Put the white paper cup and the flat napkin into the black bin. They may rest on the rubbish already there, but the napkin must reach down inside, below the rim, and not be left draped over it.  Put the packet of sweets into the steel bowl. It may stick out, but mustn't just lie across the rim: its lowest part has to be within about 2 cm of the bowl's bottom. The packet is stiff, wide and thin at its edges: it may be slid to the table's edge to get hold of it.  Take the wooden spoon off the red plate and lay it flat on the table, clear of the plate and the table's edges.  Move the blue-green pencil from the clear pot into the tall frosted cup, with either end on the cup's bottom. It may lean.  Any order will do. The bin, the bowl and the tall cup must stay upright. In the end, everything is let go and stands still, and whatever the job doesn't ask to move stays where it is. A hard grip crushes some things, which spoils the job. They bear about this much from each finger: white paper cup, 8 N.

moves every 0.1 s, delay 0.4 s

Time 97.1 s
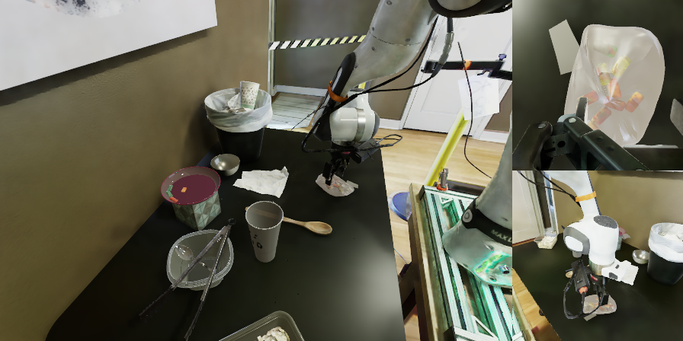C536 R574653435498600498427497432080e591495373

R506497499
R503497498
R501497499
R499497499
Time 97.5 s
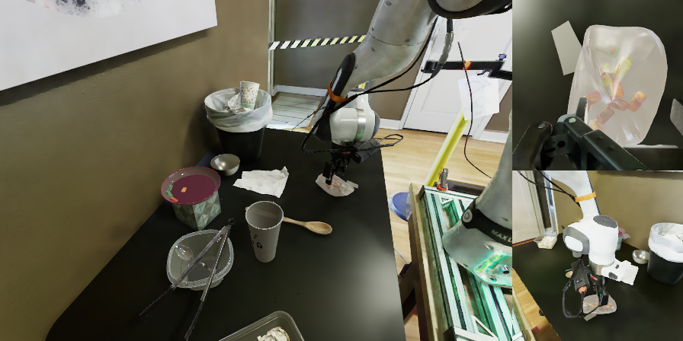C536 R575653435499600499426499433080e590495373

R499497499
R499497499
R499498499
R498498499
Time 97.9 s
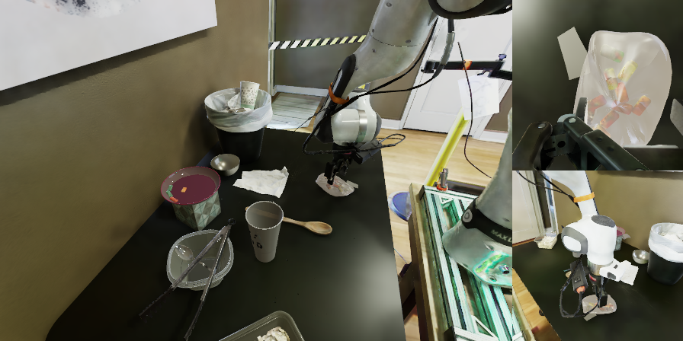C536 R576653435501600500425501433080e590495372

hold
hold
hold
hold
hold
